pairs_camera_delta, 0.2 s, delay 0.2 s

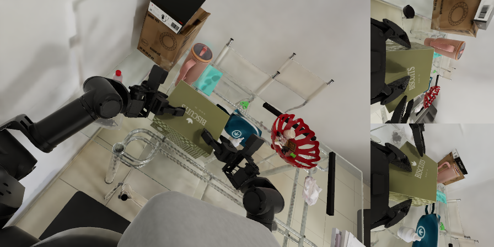R 108 31 860, -34 -57 75, 76 30 57, 92. L -34 -85 843, 52 -9 85, 73 56 -39, 92. Camera 853, 36 -40 -84

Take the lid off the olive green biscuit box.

R: position x=-7 y=-12 z=-27 rotation rx=+1.5 ry=-2.1 rz=-0.5 | L: position x=+17 y=+5 z=-22 rotation rx=-1.0 ry=+1.9 rz=+0.8 grip=-1
